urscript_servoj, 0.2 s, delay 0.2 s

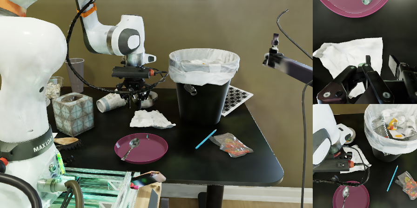R joints -11 24 -6 -133 4 156 -22, 490 -155 102, -1 0 -100, -2 100 0, 38. Camera -532 -370 562, 91 11 -40, 13 -99 0
servoj([-0.1872, 0.4259, -0.1067, -2.3188, 0.0741, 2.7295, -0.3841])
rq_move(144)

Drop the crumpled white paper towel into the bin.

servoj([-0.1686, 0.5374, -0.0841, -2.1579, 0.0836, 2.6862, -0.3585])
rq_move(145)
